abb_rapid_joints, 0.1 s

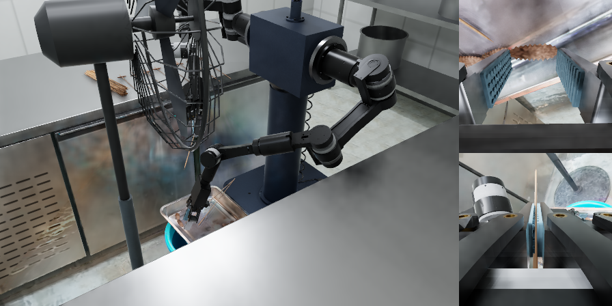R joints -9 29 -120 82 33 51, 417 -30 741, 40 68 -61, 31 -73 -61, 1. L joints 33 95 -41 129 -49 -34, 510 32 387, 35 -14 -92, 42 91 2, 45. Camera 1024 1099 1522, -46 -69 -56, -83 56 0
T_ROB_R: MoveAbsJ [-9.2,29.0,-120.1,82.0,33.0,50.6], vmax, fine, tool0;
T_ROB_R: g_MoveTo 1.5;
T_ROB_L: MoveAbsJ [32.8,95.2,-41.4,129.4,-49.1,-33.7], vmax, fine, tool0;
T_ROB_L: g_MoveTo 44.8;

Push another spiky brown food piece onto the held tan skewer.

T_ROB_R: g_MoveTo 0.0;
T_ROB_L: MoveAbsJ [32.2,94.8,-42.0,128.5,-50.0,-33.8], vmax, fine, tool0;
T_ROB_L: g_MoveTo 44.7;
